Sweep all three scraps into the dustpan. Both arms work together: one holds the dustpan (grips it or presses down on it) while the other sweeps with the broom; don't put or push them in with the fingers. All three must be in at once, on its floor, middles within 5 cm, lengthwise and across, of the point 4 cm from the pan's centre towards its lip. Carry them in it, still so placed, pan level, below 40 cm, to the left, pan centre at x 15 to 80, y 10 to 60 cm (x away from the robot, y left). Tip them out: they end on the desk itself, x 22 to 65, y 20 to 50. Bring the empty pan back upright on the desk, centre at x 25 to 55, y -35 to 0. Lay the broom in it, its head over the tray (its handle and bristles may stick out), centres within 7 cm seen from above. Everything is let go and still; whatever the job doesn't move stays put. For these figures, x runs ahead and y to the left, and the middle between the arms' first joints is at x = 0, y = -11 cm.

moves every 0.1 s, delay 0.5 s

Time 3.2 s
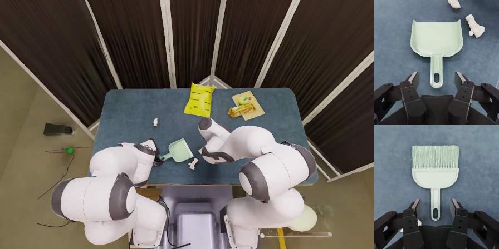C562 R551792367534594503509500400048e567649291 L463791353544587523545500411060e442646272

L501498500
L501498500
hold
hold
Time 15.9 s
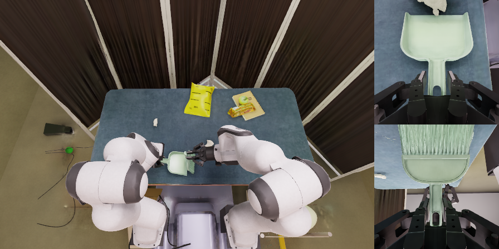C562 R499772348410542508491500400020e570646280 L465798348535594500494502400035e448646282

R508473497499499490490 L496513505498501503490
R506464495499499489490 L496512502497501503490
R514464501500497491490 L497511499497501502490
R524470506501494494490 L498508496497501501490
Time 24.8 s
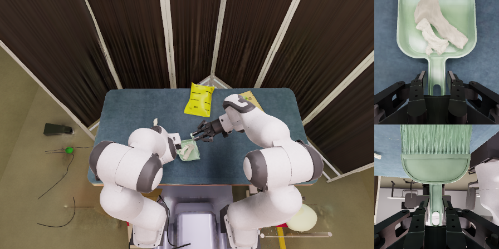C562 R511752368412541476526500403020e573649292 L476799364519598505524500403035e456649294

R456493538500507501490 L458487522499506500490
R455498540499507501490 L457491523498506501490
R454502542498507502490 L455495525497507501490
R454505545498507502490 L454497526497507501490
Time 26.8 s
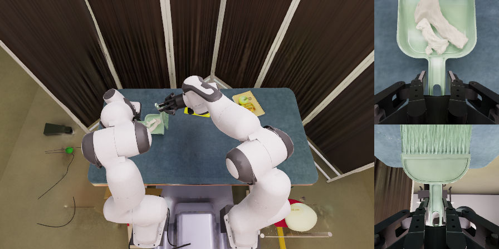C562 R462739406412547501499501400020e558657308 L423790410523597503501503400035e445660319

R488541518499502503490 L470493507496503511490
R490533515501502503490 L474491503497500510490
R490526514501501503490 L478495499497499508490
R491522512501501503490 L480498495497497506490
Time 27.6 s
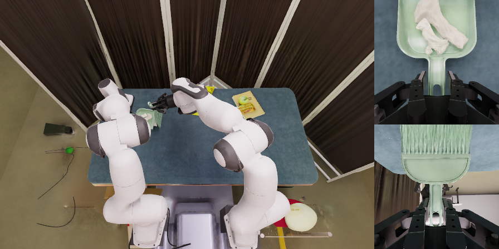C562 R452755415412548505493499400020e551667320 L409792423514599501489502401035e442669330

R492521510502501503490 L484498494498497504490
R492519510502501503490 L485496494498497503490
R492516510501501503490 L485493494499497503490
R492513510501501503490 L486490495499497503490
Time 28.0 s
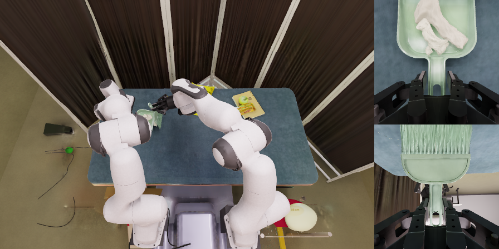C562 R452757415412548505493498400020e550668321 L408795423513599500489502401035e442670331

R492511511501501503490 L486489495499497503490
R493511511501501503490 L487488494499497503490
R493511511501501503490 L487488494499497503490
R494512509 L488489494499497503490
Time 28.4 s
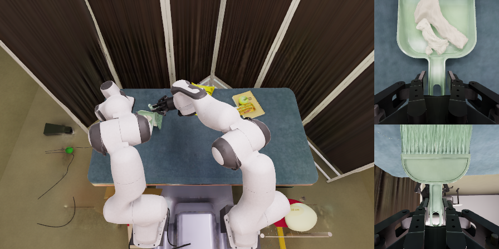C562 R452760415412548506493499400020e550669322 L408798422512599500490501401035e442671332

R495510507 L491490494499498502490
R497505504 L496491494
R498500501 L500493495
R500496499 L503495495
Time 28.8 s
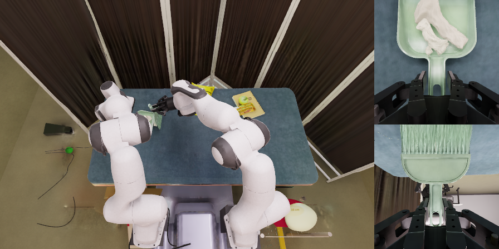C562 R451760416412547506492499400020e549670323 L407797422511599500490501400035e442671332

R501495498 L503498494
R502496497 L503500494
R503497497 L502501495
R503498497 L502501497
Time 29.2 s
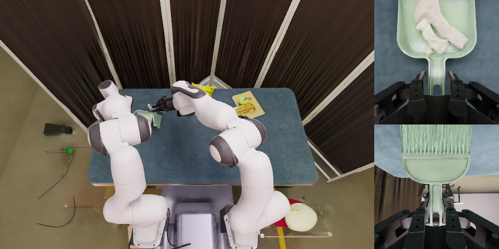C562 R450764419411545507492499400020e548673325 L403795423508600500492501400035e442670332

R503498497
R503498497
R503498497
R503498497
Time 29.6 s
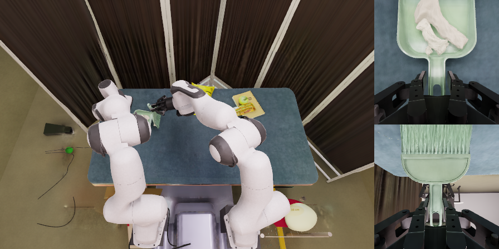C562 R449763419411545507492500400020e548673325 L404795421509600499492500400035e442670331

R503499496
R503500497
R502501498
hold
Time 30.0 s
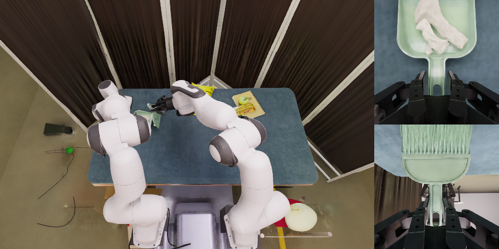C562 R449763419411545507492500400020e548673325 L404795421509600499492500400035e442669331

hold
hold
hold
hold
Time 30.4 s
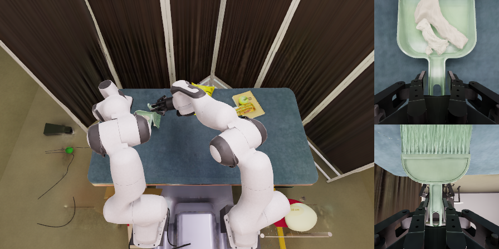C562 R450762418411545507492500400020e549672324 L404795421509600499492500400035e442669331

hold
L500502506
L501504511
L502506515
L502508520500500501490
R500508504 L500513517
R500517508 L498520514
R500526512500500501490 L496521511
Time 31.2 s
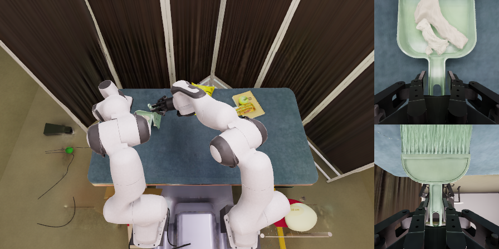C562 R450763418411546507492500400020e549672324 L405795421509600499492500400035e442669331

R500534516 L495521510
R487533518501499506490 L495518510
R474528520502499510490 L495515511
R462518518502499513490 L495514511
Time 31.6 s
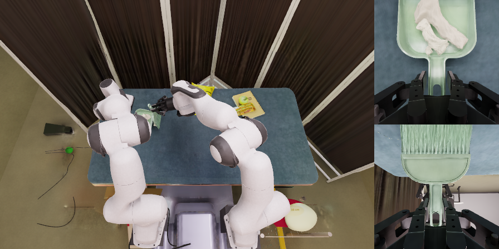C562 R450763418411546507492500400020e549673325 L406795423509600500491501400035e442670331

R455510515502499514490 L496513511
R456504513502499513490 L496514511
R459501511502499511490 L496515511
R472501511501499508490 L496515511
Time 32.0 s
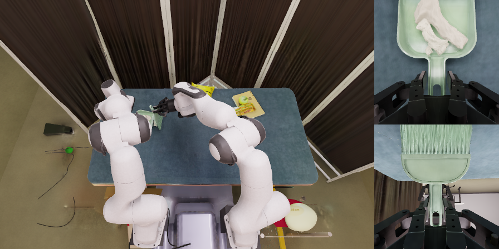C562 R450770420410544507492499400020e548677328 L406797423509600499491500400035e442671333

R482502509501499506490 L496515511
R495494508501499501490 L496514511
R504486505501500497490 L497514511
R504478504500500494490 L498513510
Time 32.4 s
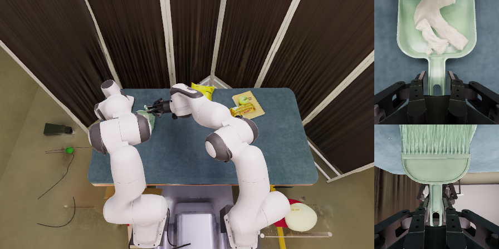C562 R439772422406534507492499400020e545684333 L406798423509600499491500400035e442672333

R503471502499499490490 L499510508
R513475500499499488490 L500506505
R523482499499499487490 L501501503
R532492497499499486490 L501497501
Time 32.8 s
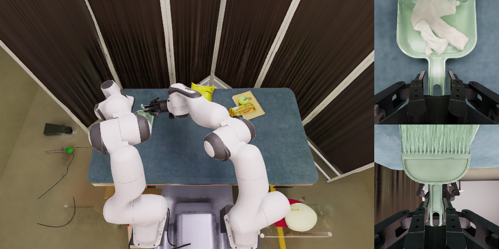C562 R437770424406532508492499400020e544685333 L405799424509600499491500400035e442673334

R536499495499499487490 L501495500
R534502494499499488490 L501495499
R528502493498499489490 L501495498
R521502492498498491490 L500496497
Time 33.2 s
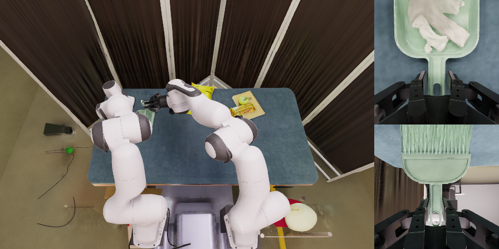C562 R439762426408538508492500400020e545681331 L405803426508600499492499400035e442676336

R517501492498498492490 L500496497
R514501492498498493490 L500496497
R513501492498498494490 L500496497
R512501493498498494490 L501496497
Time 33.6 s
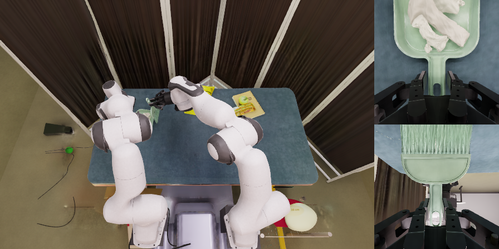C562 R449760427412547508491501400020e547676328 L405802427508600499492500400035e442676336

R512501493498498494490 L501497497
R511501493498498494490 L502498496
R508501493498498495490 L502499496
R506501492499498496490 L502500495
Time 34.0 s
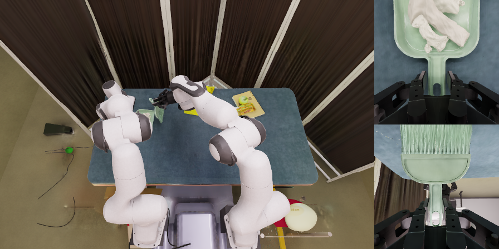C562 R454759427415552508491501400020e549674326 L405802427508600500492500400035e442676336

R503502492499498497490 L502501496
R502502492499498497490 L502500497
R502503493499498497490
R502502493499498497490
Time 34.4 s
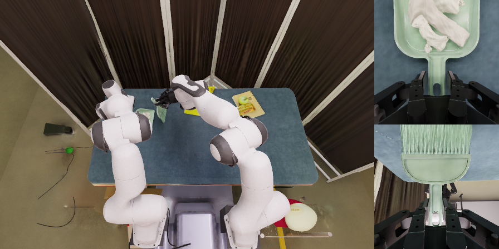C562 R456759427416554508491501400020e549673325 L405801427508600500493501400035e442675336

R502502494499498497490
R501500496
R500500498
hold
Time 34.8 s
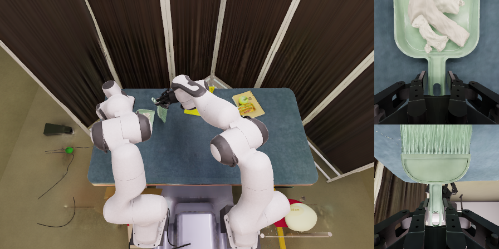C562 R457759426416554508491501400020e549672325 L405801426509600499493500400035e442675336

hold
hold
hold
hold
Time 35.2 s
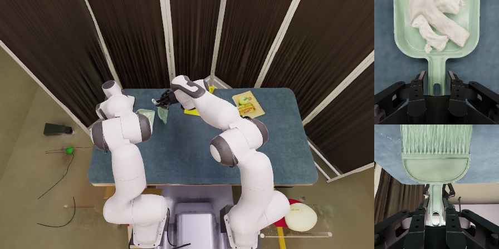C562 R457759425418556506493500400020e549672324 L405801426509600499492500400035e442674335

hold
L499485500
L499469500
L488468491500499497490
L477472481499498495490
L478484482499498495490
L473495476500497496490
L472501473500497498490
L470503468500496499490
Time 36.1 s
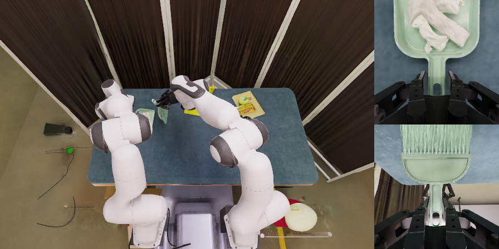C562 R457760425418556506493500400020e549672324 L405795425510599499493500400035e441672333

L477502475501497499490
L475501475502497500490
L472501475503497501490
L468503472503497501490
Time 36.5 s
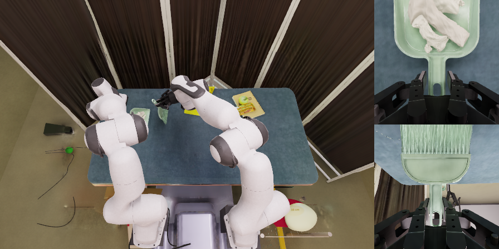C562 R457760425418556506493500400020e549672324 L397792419513599498496499400035e439669330

L474503478502498501490
L473506477502499504490
L471509477502499508490
L473511479502500509490
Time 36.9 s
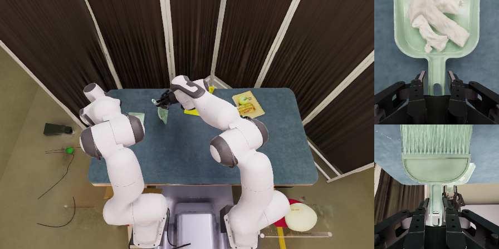C562 R457760425418556506493500400020e549672324 L388793410513599498499498400035e436668328

L485503483501501516490
L496493490500501522490
L507484497500501525490
L516479502500500525490
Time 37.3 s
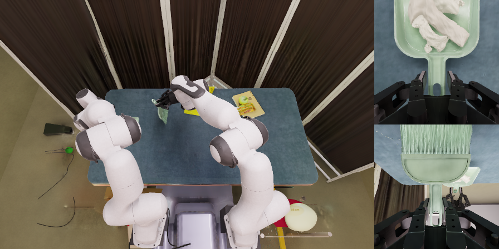C562 R457760425418556506493500400020e549672324 L380794403511599499501498400035e435666326

L515480502501500520490
L509484500501500516490
L494486499501500513490
L482487498501500512490
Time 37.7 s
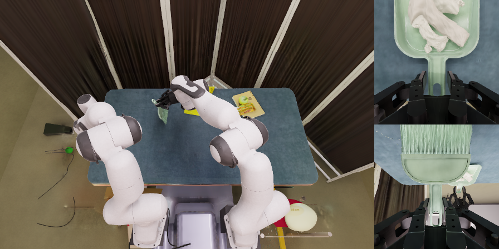C562 R457760425418556506493500400020e549672324 L376794399491600498501498400035e440664324

L467490500502499510490
L457492501502499508490
L456495502502500506490e484506507
L450495504501501508490e483509510
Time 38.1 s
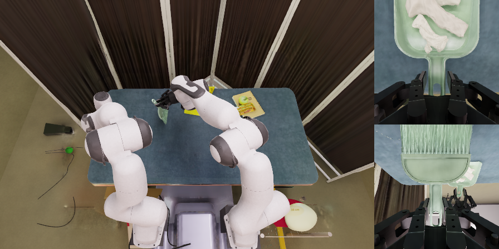C562 R457760425418556506493500400020e549672324 L380790399477597498500498400035e446661322

L446493507500502509490
L450493510500503510490
L448485512499503508490
L446477513499503506490
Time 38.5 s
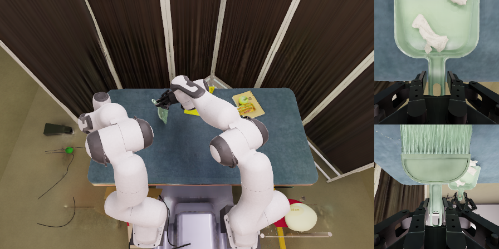C562 R457760425418556506493500400020e549672324 L370787396471596499503500400035e445661321

L450476512498503501490
L456478511498502495490
L471488511499502495490
L483496512500502497490
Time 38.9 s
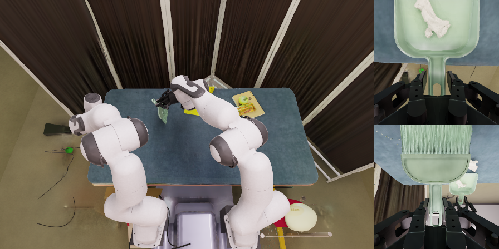C562 R457760425418556506493500400020e549672324 L360783395468595500504501400035e442661320

L492502512
L498505512
L498505512
L496505511
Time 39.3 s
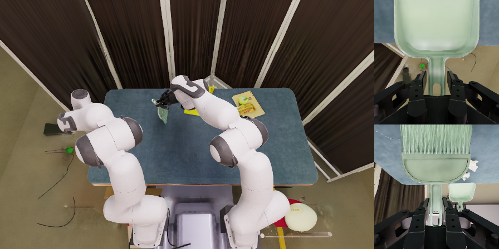C562 R457760425418556506493500400020e549672324 L347775396470595499502500400035e437661320

L494504509
L493504506
L494504503
L496502502
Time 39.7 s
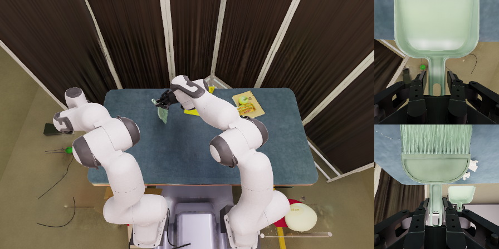C562 R457760425418556506493500400020e549672324 L347775396471596500501500400035e436662320

hold
hold
L502498499
L502498499
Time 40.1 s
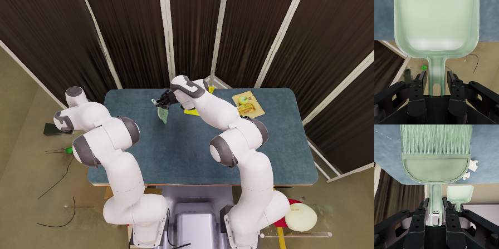C562 R457760425418556506493500400020e549672324 L346776398471596500501500400035e435663322

L502499498
L502499498
L502499498
L502499498
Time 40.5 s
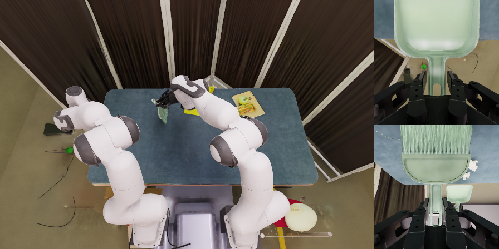C562 R457760425418556506493500400020e549672324 L345776399470595499501500400035e435664322

L502499498
L502499498
R506502495500500498490 L512494497500500498490
R513504491500500496490 L523490495
R519506487499500494490 L537493493500500496490
R525507482499500492490 L548497490501500496490
R528505479499500491490 L554502486501499496490
R525501481500501492490 L543502486501498497490
R526499480500501492490 L541503485500498498490
R529500479501502491490 L540503485501498499490
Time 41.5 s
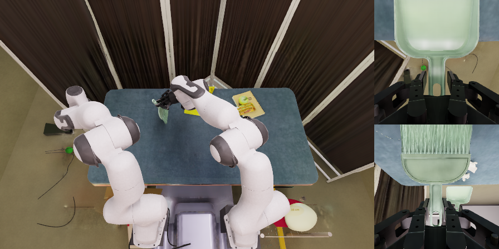C562 R458761424419558505494500400020e549671324 L348776399472596499500499400035e436662321

R532502477501501490490 L544504485501498499490
R527501480501502492490 L535502487
R527501479500502491490 L537502487501499500490
R528502478501502491490 L538502487501499499490
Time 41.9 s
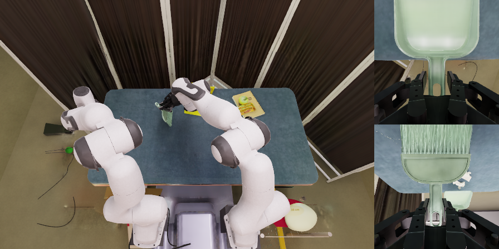C562 R463764421423563503495499400020e550670322 L362777397478597499499499400035e439659317

R530503477501501490490 L543504486
R525501480501501492490 L535502488502499500490
R526500479501502491490 L537503489502499500490
R527501479501502491490 L540503489502499499490
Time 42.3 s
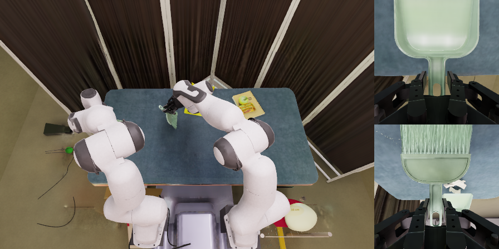C562 R470766417428569502496499400020e552666319 L375780394482598498500498400035e442656312

R530502477501502490490 L544504488502499499490
R525500479501502492490 L536502490
R526500479501502491490 L538502490502499499490
R527500479501501491490 L540503490502499499490
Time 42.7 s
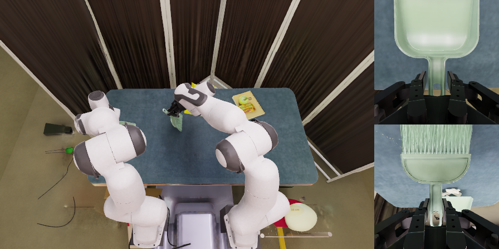C562 R476768413433574502497499400020e553663316 L386782392485599498500498400035e443654309

R530501477501501490490 L545504489503499498490
R525499481502502492490 L537503491503499499490
R526499480502502492490 L539503490503498499490
R527499479502502492490 L541503490503498498490
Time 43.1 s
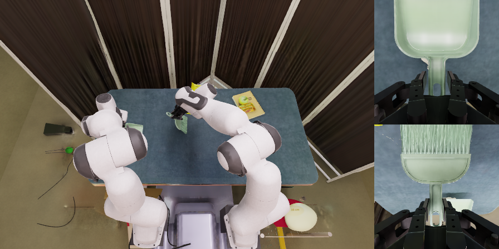C562 R481770409438579501497499400020e554661313 L396784390488599497500497400035e445653306

R530501477501502491490 L545504490503498498490
R525499480501502493490 L537502492503499498490
R525499479501502493490 L539503491503498498490
R526499479502501492490 L542504491503498497490
